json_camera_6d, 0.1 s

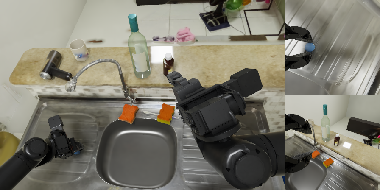R 95 -16 629, -12 -18 98, 43 88 22, 55. L -316 264 1033, -3 32 95, 91 -39 16, 30. Camera 1067, -11 -60 -80
{"right": {"position": [0.095, -0.016, 0.629], "rotation": [0.897, -0.442, 0.024, 0.427, 0.878, 0.216], "gripper": 0.055}, "left": {"position": [-0.316, 0.264, 1.033], "rotation": [-0.422, -0.863, 0.279, 0.906, -0.390, 0.165], "gripper": 0.030}}

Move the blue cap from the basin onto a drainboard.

{"right": {"position": [0.095, -0.016, 0.629], "rotation": [0.897, -0.442, 0.024, 0.427, 0.878, 0.216], "gripper": 0.055}, "left": {"position": [-0.316, 0.266, 1.035], "rotation": [-0.421, -0.863, 0.279, 0.906, -0.389, 0.165], "gripper": 0.052}}
